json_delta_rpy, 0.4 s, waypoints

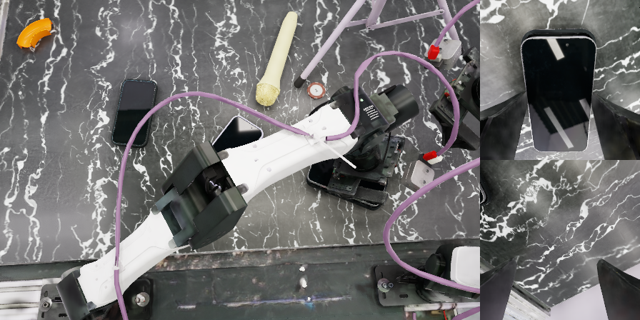R 269 -356 130, 21 26 -94, 78 -63 0, 89. L 200 -188 33, -25 -38 -89, -89 45 6, 72. Camera -5 35 798, 32 -1 -95, -5 -100 -1

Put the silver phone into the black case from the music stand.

{"right": {"position": {"x": 0.8, "y": 0.3, "z": -0.3}, "rotation": {"roll": 0.3, "pitch": -0.1, "yaw": -0.3}, "grip": 1.00}, "left": {"position": {"x": 0.6, "y": -2.5, "z": 3.3}, "rotation": {"roll": -0.9, "pitch": -0.5, "yaw": 0.1}, "grip": 0.34}}
